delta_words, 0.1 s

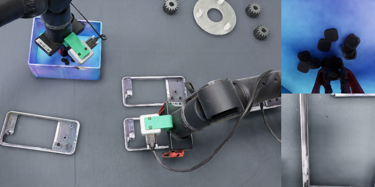R 172 660 135, -20 98 -4, -8 3 100, 93. L -91 673 349, 0 100 -1, -66 -1 -75, 9. Camera 696, 16 93 33, 99 -17 0

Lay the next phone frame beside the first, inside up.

R right 14 up 53 away 14 tipaway 2 open 1 L right 7 up 60 away 3 tipaway 1 ccw 2 close 9
